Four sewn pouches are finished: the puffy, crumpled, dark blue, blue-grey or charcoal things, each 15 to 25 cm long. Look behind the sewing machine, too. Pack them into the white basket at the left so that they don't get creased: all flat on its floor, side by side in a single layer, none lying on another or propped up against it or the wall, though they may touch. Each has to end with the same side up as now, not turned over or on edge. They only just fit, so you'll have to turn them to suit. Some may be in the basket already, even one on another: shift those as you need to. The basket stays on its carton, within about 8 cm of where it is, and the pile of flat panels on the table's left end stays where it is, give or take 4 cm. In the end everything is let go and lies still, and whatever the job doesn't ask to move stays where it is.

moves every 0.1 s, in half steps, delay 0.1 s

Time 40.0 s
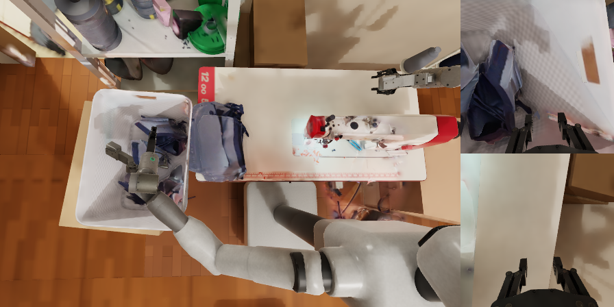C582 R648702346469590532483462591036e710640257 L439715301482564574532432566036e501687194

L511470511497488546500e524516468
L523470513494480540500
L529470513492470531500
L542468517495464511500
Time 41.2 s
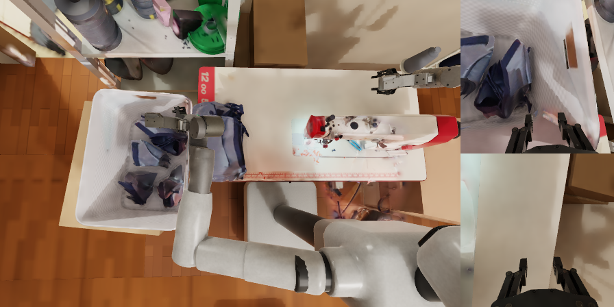C582 R648702346469590532483462591036e710640257 L462706313451581533510468594036e483656211

L435492432466478496500e482376520
L427490431476476497500e488408503
L438492443484480498500e491440493
L460492465492488499500e495470491
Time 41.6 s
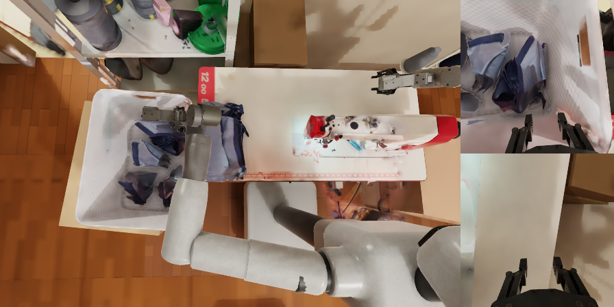C582 R648702346469590532483462591036e710640257 L456706306451586517503482598036e481643216

L485494490
hold
hold
hold
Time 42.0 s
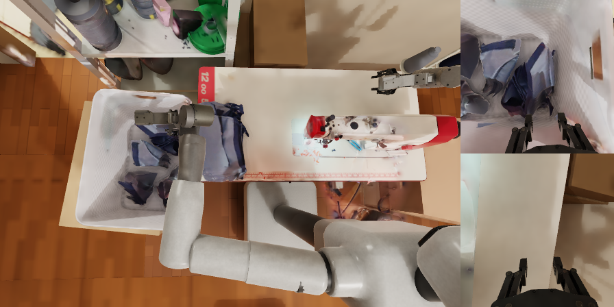C582 R648702346469590532483462591036e710640257 L454705305451586516501483598036e481640215

hold
hold
hold
hold
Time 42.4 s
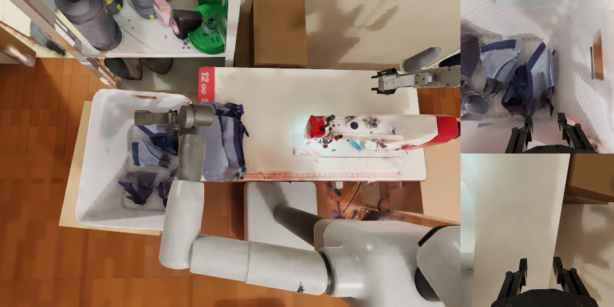C582 R648702346469590532483462591036e710640257 L454705305451586516501483598036e481640215

hold
hold
hold
hold
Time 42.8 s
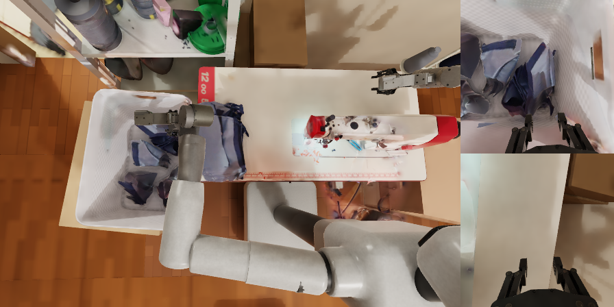C582 R648702346469590532483462591036e710640257 L454705305451586516501483598036e481640215

hold
hold
hold
hold
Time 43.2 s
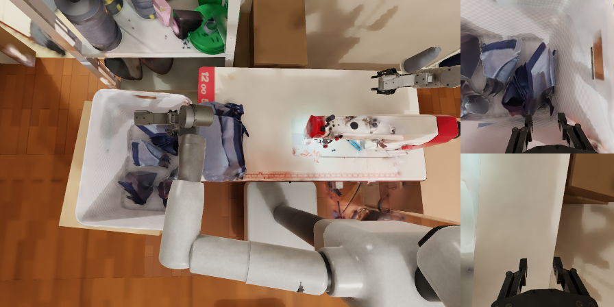C582 R648702346469590532483462591036e710640257 L454705305451586516501483598036e481640215

done
